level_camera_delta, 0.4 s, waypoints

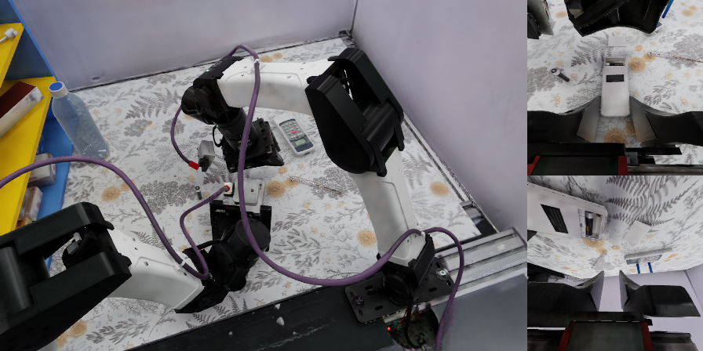R 21 628 489, 29 95 14, -20 -8 98, 31. L -40 680 369, 11 37 92, 99 0 -11, 55. Camera 702, 0 82 57, 100 0 0

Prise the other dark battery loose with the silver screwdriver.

R554519483492554509499 L500500500500500500485
